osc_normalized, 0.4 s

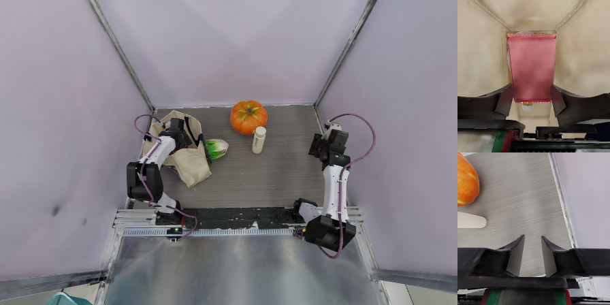R 268 -390 200, 73 -19 -65, -26 -97 -1, 39. L 357 309 102, 47 30 -83, 54 -84 0, 81. Camera -170 16 951, 50 2 -87, -1 -100 -3

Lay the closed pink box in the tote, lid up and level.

[0.000, 0.000, 0.000, 0.000, 0.000, 0.000, 0.08, -0.003, -0.002, -0.003, -0.001, 0.013, 0.000, -0.76]
